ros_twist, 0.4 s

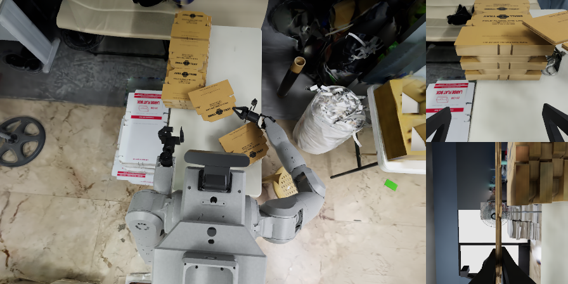R 605 -87 195, 37 93 0, 0 0 -100, 6. L 452 248 206, 93 1 -36, 1 -100 0, 90. Camera -5 6 1470, 30 1 -95, 8 -100 1

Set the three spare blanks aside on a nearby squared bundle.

right_twist: {linear: {x: 0.082, y: 0.087, z: -0.006}, angular: {x: -0.01, y: 0.01, z: -0.02}}
right_gripper: {position: 0.000}
left_twist: {linear: {x: 0.000, y: 0.000, z: 0.000}, angular: {x: 0.00, y: 0.00, z: 0.00}}
left_gripper: {position: 0.089}
